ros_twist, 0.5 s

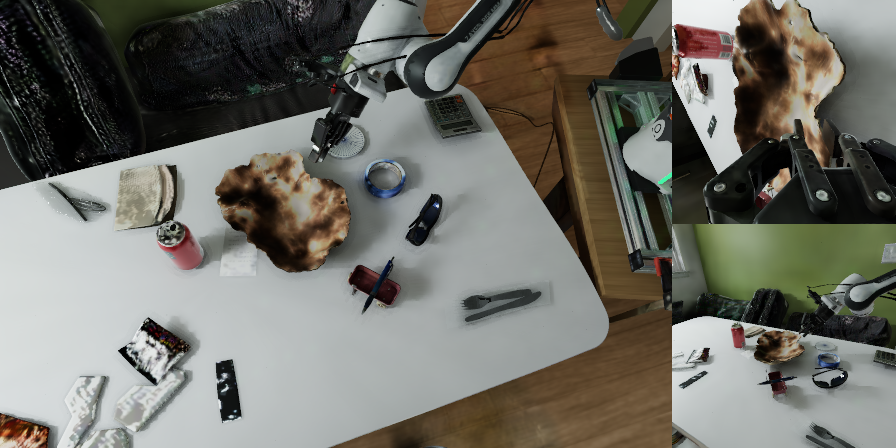R 755 57 98, 45 54 -71, -39 -60 -70, 27. Camera 674 623 881, 3 -46 -89, -100 -7 0

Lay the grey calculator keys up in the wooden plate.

twist: {linear: {x: 0.004, y: 0.006, z: -0.011}, angular: {x: 0.00, y: -0.01, z: 0.01}}
gripper: {position: 0.026}
